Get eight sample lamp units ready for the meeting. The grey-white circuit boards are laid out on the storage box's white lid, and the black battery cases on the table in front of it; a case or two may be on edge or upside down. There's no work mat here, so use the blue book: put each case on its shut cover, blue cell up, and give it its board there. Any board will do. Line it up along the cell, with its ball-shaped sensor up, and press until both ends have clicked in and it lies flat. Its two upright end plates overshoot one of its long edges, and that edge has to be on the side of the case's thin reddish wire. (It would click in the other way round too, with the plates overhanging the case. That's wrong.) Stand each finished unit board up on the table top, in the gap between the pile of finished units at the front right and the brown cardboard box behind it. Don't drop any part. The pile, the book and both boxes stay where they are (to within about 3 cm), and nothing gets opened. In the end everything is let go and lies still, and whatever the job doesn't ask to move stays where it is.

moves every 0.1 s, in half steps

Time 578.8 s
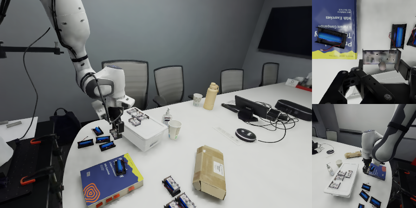C526 R459630411500600498446502584070e406471376

R524510419504518501490
R528510420504516501490
R532512422504516501490
R536514423503516499490
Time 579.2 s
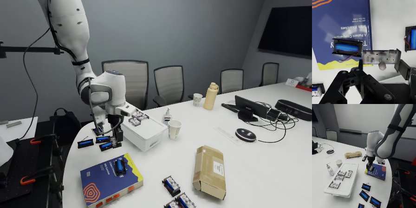C526 R462631398500600498455502589070e408471371

R539518425503516499490
R539524429503516499490
R536530440503514499490
R533532452503510499490
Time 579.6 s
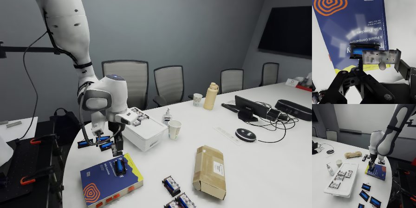C526 R466633387500600498463502593070e411472367

R527540468503508499490
R524542480
R523544487
R525542493503502499490
